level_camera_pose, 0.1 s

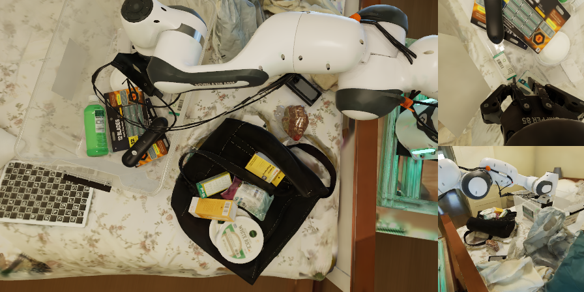R -159 933 342, 1 100 -4, -75 4 66, 38. Camera 1038, 0 99 13, 100 0 0
R460733336501600496425504566038

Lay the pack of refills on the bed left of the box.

R461743333501600495426504567000
